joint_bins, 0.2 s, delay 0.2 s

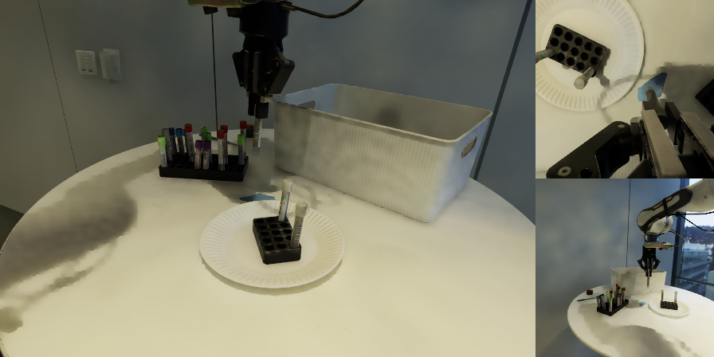R joints -4 -9 -8 -114 -2 102 17, 483 -115 187, -8 3 -100, 50 87 -2, 17. Camera -57 -355 346, 83 34 -44, 39 -92 3

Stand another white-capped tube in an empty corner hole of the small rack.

125 122 124 118 127 133 121 0
